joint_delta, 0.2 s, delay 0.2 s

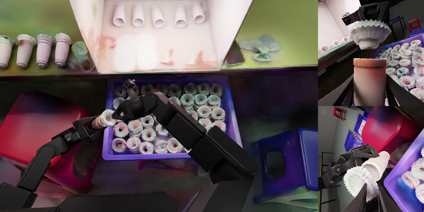R joints -41 36 56 -90 -104 -3 58, 425 -60 -5, -3 84 -55, 38 -50 -78, 17. L joints 12 -13 -24 79 -18 -33 33, 425 4 -60, 44 -89 12, -79 -45 -42, 47. Camera 107 -176 750, 42 -5 -91, -5 -100 3

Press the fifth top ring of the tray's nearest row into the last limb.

R509492500521505542492483 L500500500500500500500455
